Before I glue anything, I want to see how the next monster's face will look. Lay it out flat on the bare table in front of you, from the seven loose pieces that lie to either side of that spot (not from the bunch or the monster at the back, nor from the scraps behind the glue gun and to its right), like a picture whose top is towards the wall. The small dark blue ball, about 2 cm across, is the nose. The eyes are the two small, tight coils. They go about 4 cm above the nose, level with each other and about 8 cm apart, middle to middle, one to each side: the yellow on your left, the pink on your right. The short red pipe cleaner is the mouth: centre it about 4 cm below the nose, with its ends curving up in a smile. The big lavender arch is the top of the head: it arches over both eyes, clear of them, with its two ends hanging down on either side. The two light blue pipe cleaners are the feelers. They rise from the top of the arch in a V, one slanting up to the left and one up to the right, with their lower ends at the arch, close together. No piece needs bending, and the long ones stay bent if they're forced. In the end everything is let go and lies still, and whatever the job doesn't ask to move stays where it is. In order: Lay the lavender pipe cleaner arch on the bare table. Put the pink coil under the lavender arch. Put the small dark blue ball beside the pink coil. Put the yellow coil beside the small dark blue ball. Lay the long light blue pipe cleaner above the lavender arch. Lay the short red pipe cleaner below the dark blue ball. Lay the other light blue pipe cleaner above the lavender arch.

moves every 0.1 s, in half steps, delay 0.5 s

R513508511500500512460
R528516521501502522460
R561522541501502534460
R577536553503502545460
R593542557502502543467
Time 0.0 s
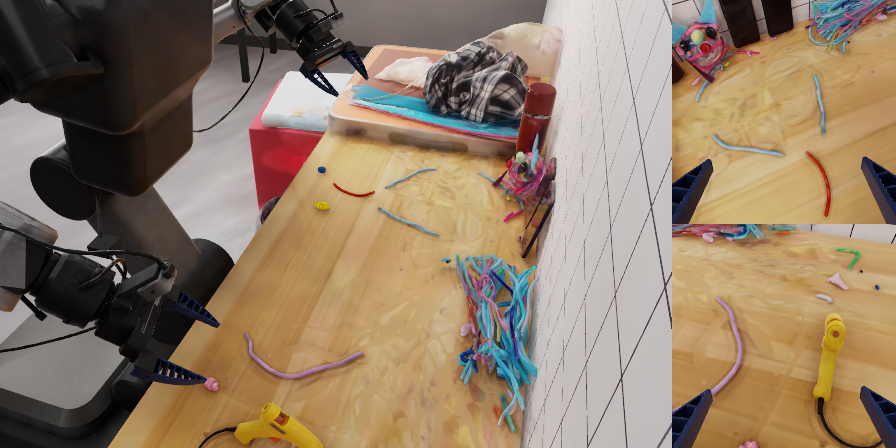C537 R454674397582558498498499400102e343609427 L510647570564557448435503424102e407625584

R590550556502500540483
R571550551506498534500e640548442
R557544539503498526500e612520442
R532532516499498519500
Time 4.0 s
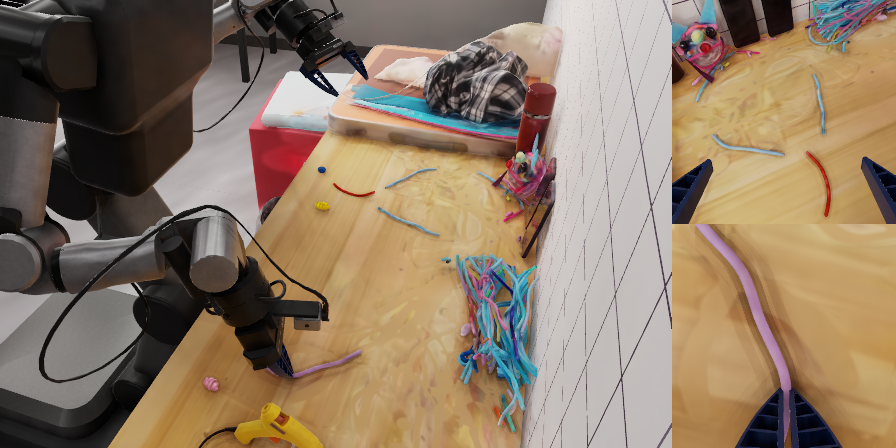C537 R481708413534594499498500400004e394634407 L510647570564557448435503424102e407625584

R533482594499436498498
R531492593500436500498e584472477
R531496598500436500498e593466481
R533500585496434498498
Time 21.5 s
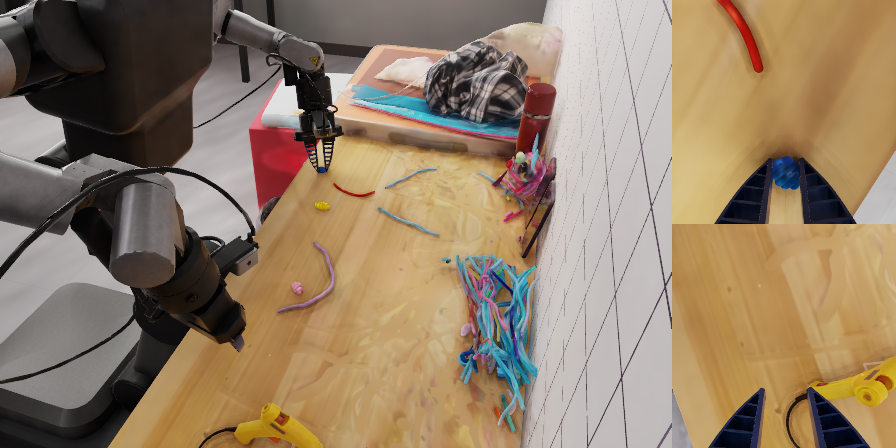C537 R462671398519594528582500442029e396566370 L491708578509594467403500475017e426613601

L478474381500510500500
L477482377500510500500
L481488375500508500500
L481492372497508499500
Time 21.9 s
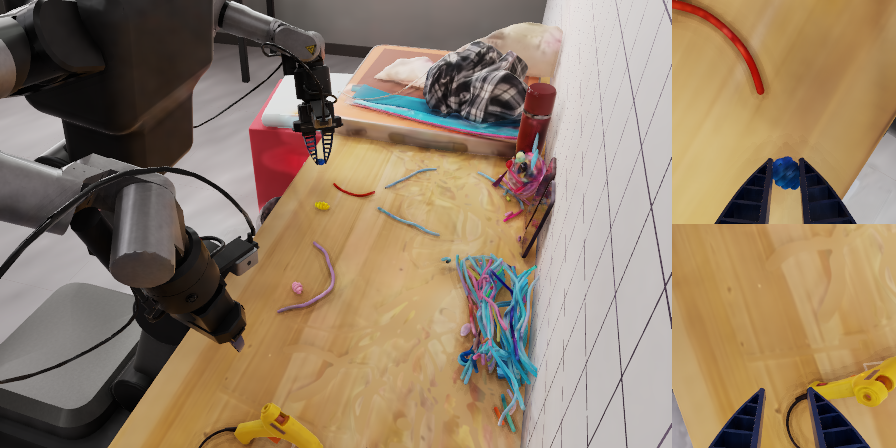C537 R462671398519594528582500442029e396566370 L490699572509594466403500474017e424610603

L481496372497510499500
L481496372497510499500e554546466
L483496371497508499500e563544461
L481500375499510498500
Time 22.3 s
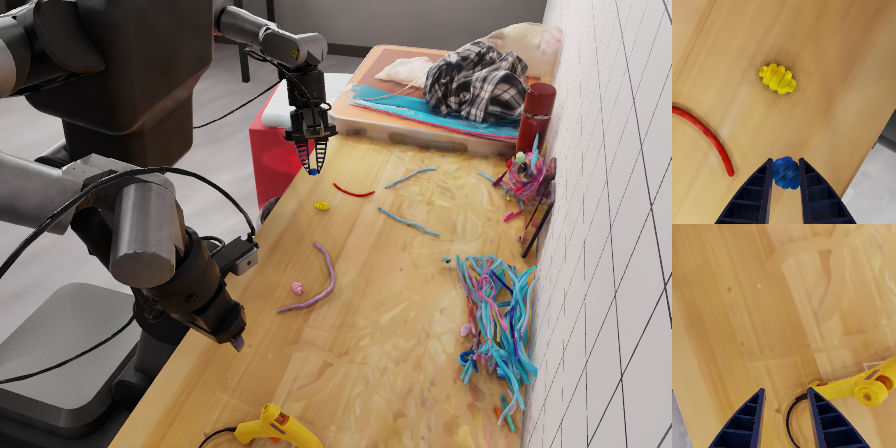C537 R462671398519594528582500442029e396566370 L486694550507594467402500479017e425614601

L479502371499510498500
L479502371498508501500e563550425
L480510373498508501500e568540422
L483516378499510498500
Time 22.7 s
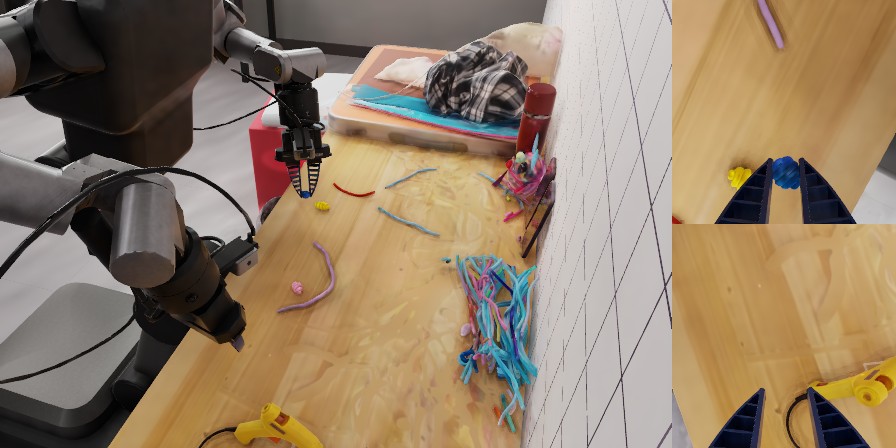C537 R462671398519594528582500442029e396566370 L483694525505594466402499483017e433624593

L483526394499508498500
L487534413500506500500
L491540448e533504465
L495540471e531494489
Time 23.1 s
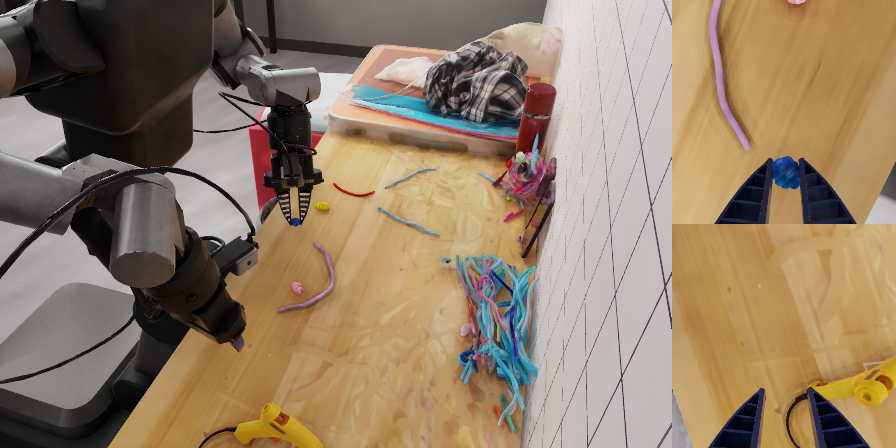C537 R462671398519594528582500442029e396566370 L479695500504594466401499487017e443634580

L501536497
L498526501
L499516503
L498512501e516492507
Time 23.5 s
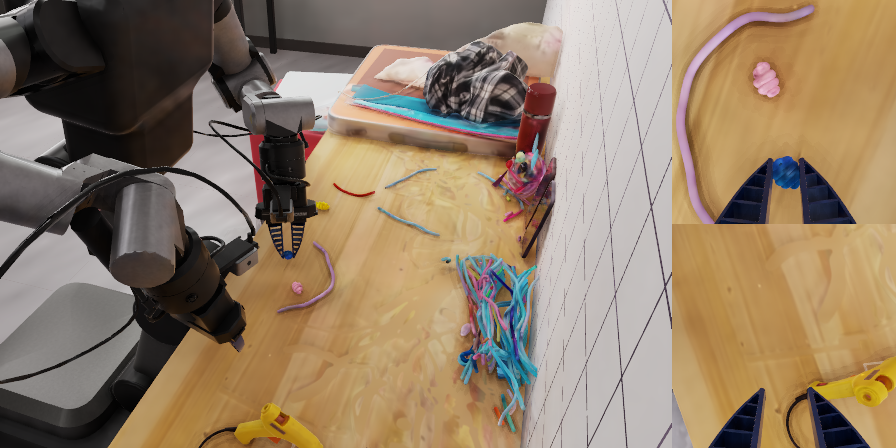C537 R462671398519594528582500442029e396566370 L476701481502594466400499491017e449640565

L498506501e517492506
L502502503
hold
hold
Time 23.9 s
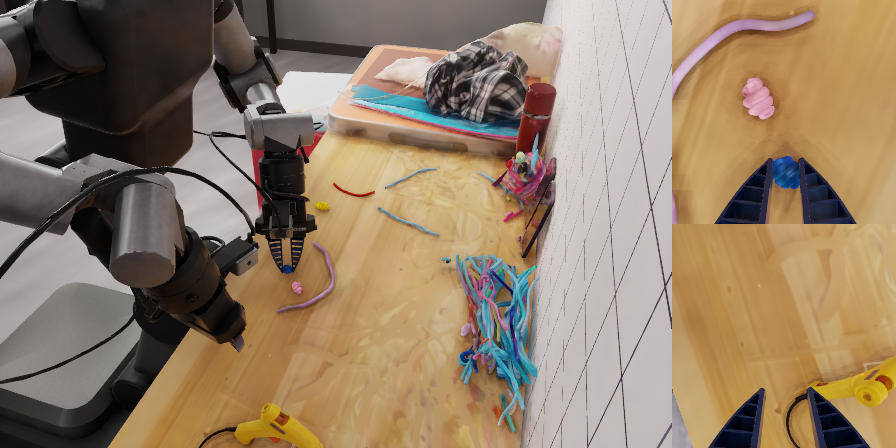C537 R462671398519594528582500442029e396566370 L476707479503594466400500492017e453640564

L499500503500500500526
L501500502500500500526
L500490504500500500517
L500480507
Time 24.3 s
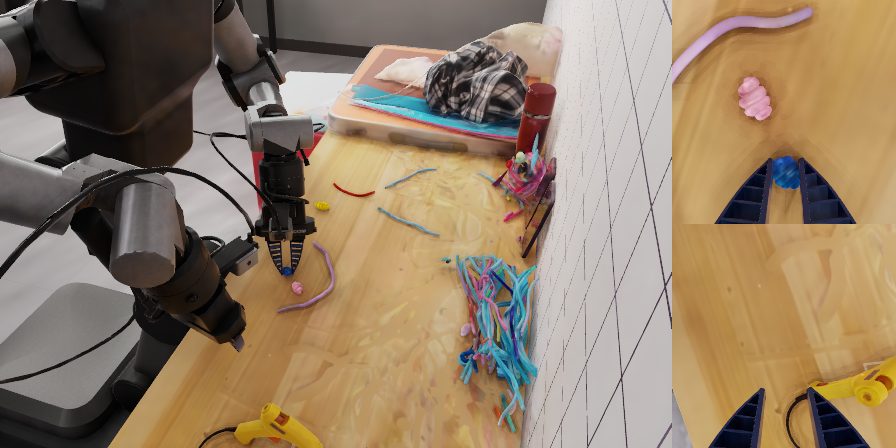C537 R462671398519594528582500442029e396566370 L475708479502594466400500492017e455639564

L501466513e528482521
L500456516e536476526
L505448532501496497500
L506446543502490499500
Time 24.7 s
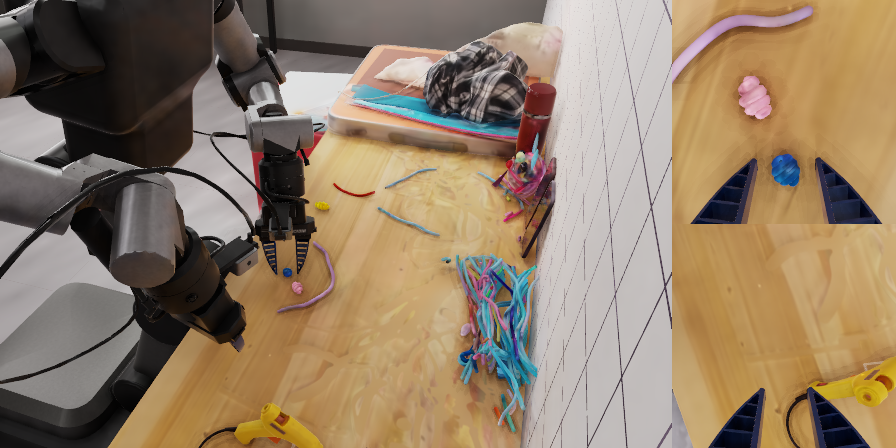C537 R462671398519594528582500442029e396566370 L475707479502594466400499492041e455639565

L516462576505472501500
L525474599508456502500e495460572
L527490614511448503500e492452578
L529496610510450501500
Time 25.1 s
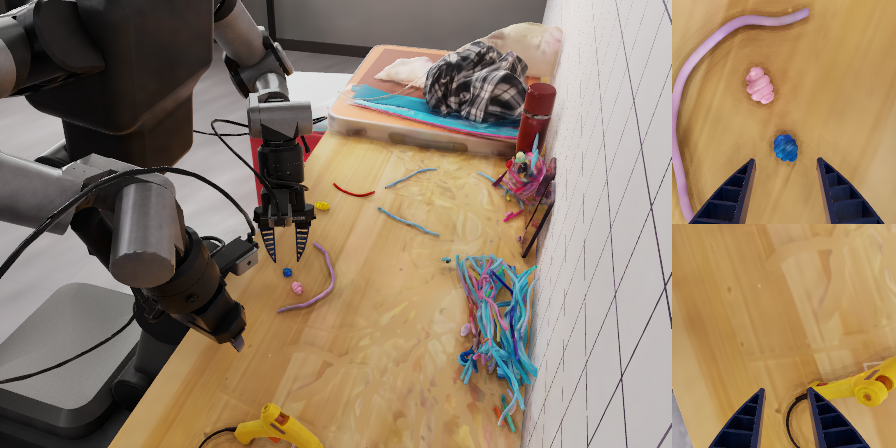C537 R462671398519594528582500442029e396566370 L475700482503594466400499491042e459635569

L529502610509448504500
L529502610510446506500
L529504610508446507500e485444557
L527506611508448507500e489438557
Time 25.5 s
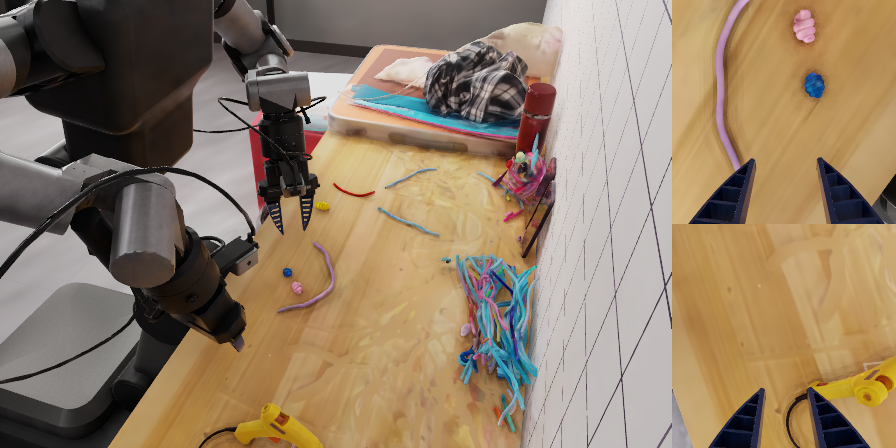C537 R462671398519594528582500442029e396566370 L479693498509595471406499467042e458630580

L525510599507458505500
L519512577505464504500
L511510551502476503500
L507506533502486503500e511472515
